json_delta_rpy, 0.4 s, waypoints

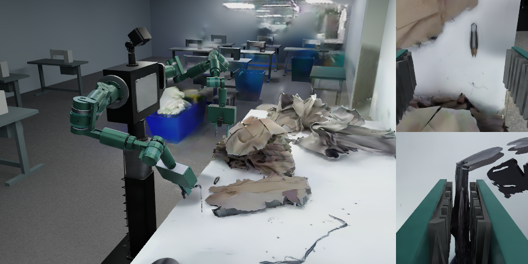R 478 -522 308, 17 47 -87, 95 -32 2, 11. L 443 92 332, 0 1 -100, -100 0 0, 56. Camera 949 -1676 1015, -32 88 -34, 94 34 0

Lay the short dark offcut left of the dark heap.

{"right": {"position": {"x": -0.1, "y": 0.2, "z": -2.6}, "rotation": {"roll": 0.0, "pitch": -0.2, "yaw": 0.3}, "grip": 0.00}, "left": {"position": {"x": 2.0, "y": 1.3, "z": -5.2}, "rotation": {"roll": 0.0, "pitch": -0.5, "yaw": -1.8}, "grip": 0.69}}
